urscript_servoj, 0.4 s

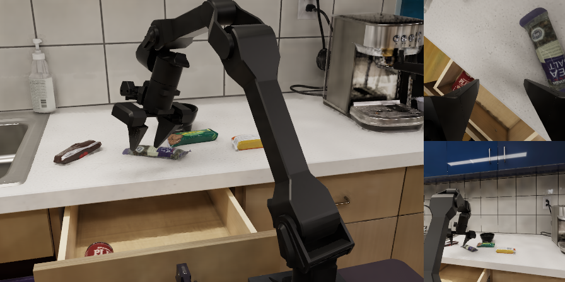R joints 18 125 109 -65 -16 -18, 425 183 249, 7 31 -95, 61 -77 -20, 65. Camera -437 253 572, 91 -23 -35, -24 -97 0
servoj([0.3062, 2.1733, 1.8985, -1.1262, -0.2747, -0.3188])
rq_move(61)

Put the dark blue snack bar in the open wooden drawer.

servoj([0.1955, 2.3804, 2.2807, -1.2296, -0.2675, -0.8563])
rq_move(62)
